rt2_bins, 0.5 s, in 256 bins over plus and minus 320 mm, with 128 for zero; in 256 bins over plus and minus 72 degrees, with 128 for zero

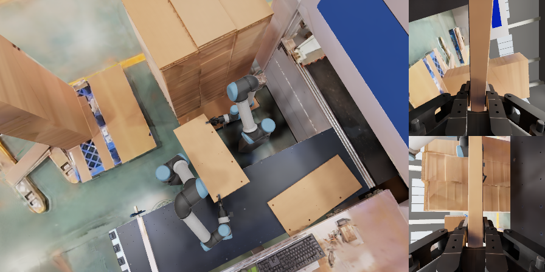R 341 -133 126, -93 25 -26, 27 1 -96, 18. L -273 53 -41, -18 -98 -5, -26 0 96, 17. Camera 196 -194 1941, -18 8 -98, 42 91 0

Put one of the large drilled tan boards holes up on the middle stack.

0 124 134 132 128 131 129 255 121 131 138 128 130 128 255
